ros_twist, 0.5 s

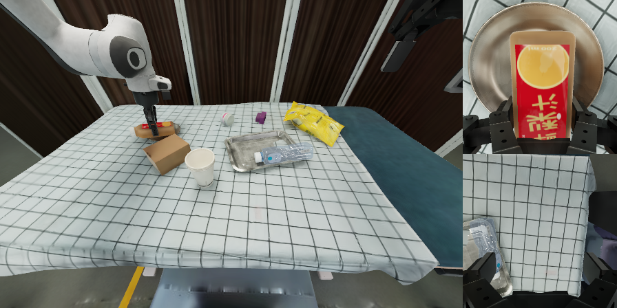R 323 -243 301, -2 0 -100, -100 -1 2, 85. L 598 323 39, -5 11 -99, -91 -42 0, 49. Camera 105 -11 357, 74 4 -67, 4 -100 -2

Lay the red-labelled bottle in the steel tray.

right_twist: {linear: {x: 0.000, y: 0.000, z: 0.000}, angular: {x: 0.00, y: 0.00, z: 0.00}}
right_gripper: {position: 0.085}
left_twist: {linear: {x: -0.004, y: -0.031, z: 0.102}, angular: {x: -0.02, y: 0.01, z: -0.02}}
left_gripper: {position: 0.009}
